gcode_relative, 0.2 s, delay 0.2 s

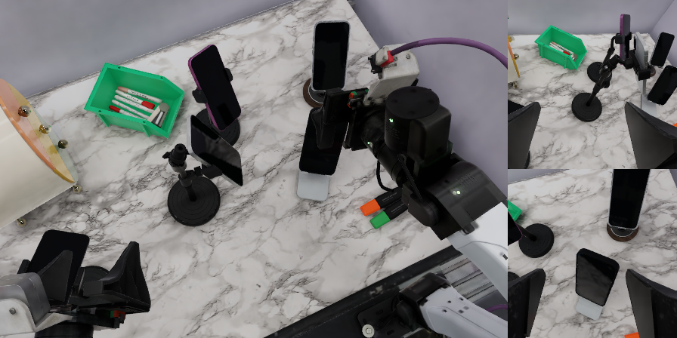R 347 -287 259, 90 -9 -43, -16 -98 -13, 90. L 264 129 340, 92 -37 -13, -32 -91 26, 90. Camera 121 -16 853, 30 -15 -94, -41 -91 1

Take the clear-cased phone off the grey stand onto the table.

T1 G91 G1 X15.3 Y-9.3 Z-12.0 A-0.5 B2.3 C-1.6 S90.4
